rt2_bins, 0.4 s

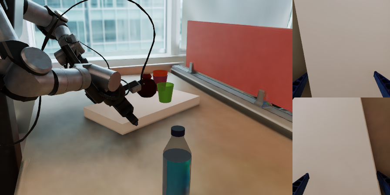R 447 -82 47, 50 53 -69, 37 -85 -38, 103. L 377 88 42, 50 -19 -84, 29 -88 38, 103. Camera 195 -1119 467, 29 91 -31, 95 -30 -1

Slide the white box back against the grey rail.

0 130 141 128 128 126 122 1 140 144 128 128 125 124 1
